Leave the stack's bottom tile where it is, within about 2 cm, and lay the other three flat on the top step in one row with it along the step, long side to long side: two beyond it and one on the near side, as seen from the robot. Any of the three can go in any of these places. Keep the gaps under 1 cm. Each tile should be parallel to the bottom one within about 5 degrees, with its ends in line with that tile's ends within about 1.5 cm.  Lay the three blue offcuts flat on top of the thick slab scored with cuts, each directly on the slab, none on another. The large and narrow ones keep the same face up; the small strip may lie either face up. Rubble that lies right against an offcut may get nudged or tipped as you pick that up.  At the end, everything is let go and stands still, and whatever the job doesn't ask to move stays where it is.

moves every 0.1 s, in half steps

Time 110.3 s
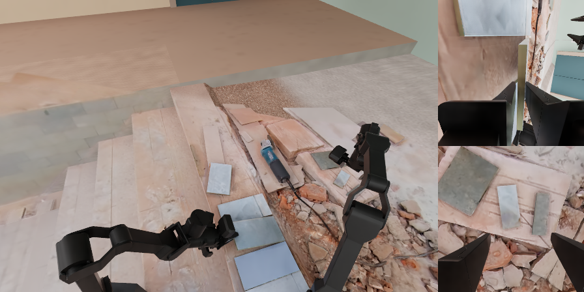C547 R629680384526594524567501425069 L511692326584548523546412513007

L486544496496500511500
L485544494497500513500
L485542494497500513506
L489542493496500511500
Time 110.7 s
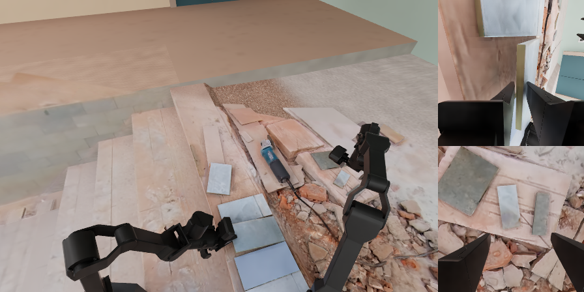C547 R629680384526594524567501425069 L510697326582552523550415514010

L489544496496498511500
L493530498496498508514
L495518497497500505508
L483510495498500504509
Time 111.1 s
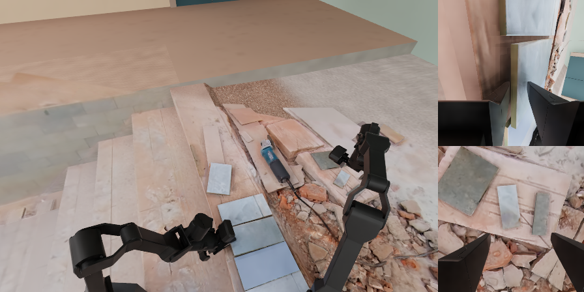C547 R629680384526594524567501425069 L509702325580556522554417516019

L500500500500500500500
L500500500500500500506
hold
L496506498
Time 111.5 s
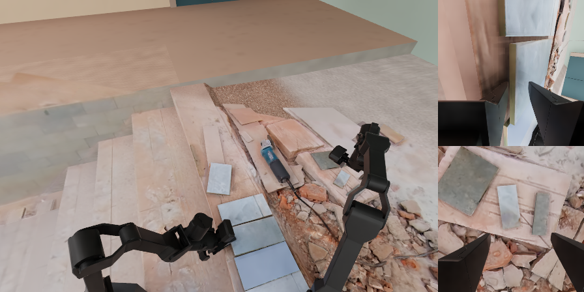C547 R629680384526594524567501425069 L509701325580556522554417516024

L496506498
L496506498
L488504494
L479504494
L477502493
L475502492
